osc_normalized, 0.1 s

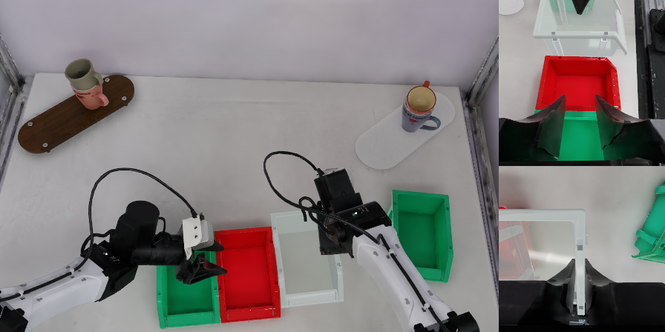R 283 -205 124, 42 5 -91, 15 -99 1, 10. L 239 15 134, 16 -93 -33, -98 -17 1, 41. Camera -179 -64 1196, 51 2 -86, 5 -100 0

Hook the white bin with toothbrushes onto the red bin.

[0.004, -0.005, -0.037, 0.013, -0.005, 0.001, 1.00, 0.000, 0.000, 0.000, 0.000, 0.000, 0.000, 0.00]
